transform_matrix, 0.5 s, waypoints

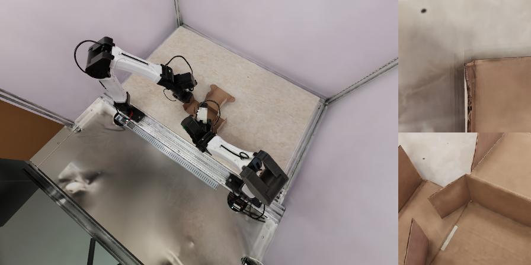R 176 -7 108, 71 41 -58, 45 -89 -7, 0. L 239 130 49, 23 -22 -95, -6 -98 21, 1. Camera -81 -171 819, 24 17 -96, 57 -82 0
right matrix: 0.545 0.453 0.705 0.176 0.213 -0.889 0.406 -0.007 0.811 -0.071 -0.581 0.108; gripper: 0.000
left matrix: 0.971 -0.058 0.231 0.239 -0.007 -0.976 -0.216 0.130 0.238 0.208 -0.949 0.049; gripper: 0.001

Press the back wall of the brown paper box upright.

right matrix: 0.733 0.324 0.598 0.233 0.184 -0.941 0.285 -0.016 0.655 -0.098 -0.749 0.077
left matrix: 0.971 -0.056 0.231 0.239 -0.005 -0.976 -0.216 0.130 0.238 0.208 -0.949 0.049; gripper: 0.000
